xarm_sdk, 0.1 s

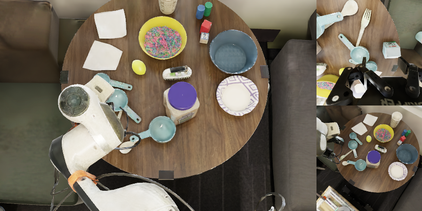R 456 334 153, 23 6 -97, -16 99 3, 77. Camera 147 117 1219, 30 1 -95, 4 -100 0
arm.set_servo_cartesian([456.0, 334.0, 152.9, 178.3, 13.5, -171.4])
arm.set_gripper_position(736)

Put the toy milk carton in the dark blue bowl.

arm.set_servo_cartesian([464.0, 371.9, 137.2, 178.8, 17.1, -170.4])
arm.set_gripper_position(735)
